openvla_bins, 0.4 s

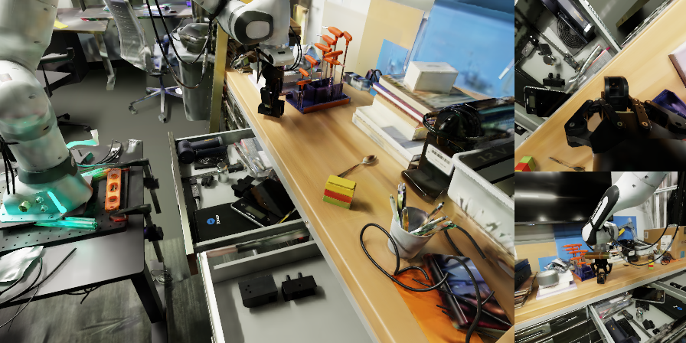R 50 -221 1036, -1 78 63, 43 -56 70, 44. Camera 859, 0 -78 -63

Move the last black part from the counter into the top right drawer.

130 115 80 128 122 122 11
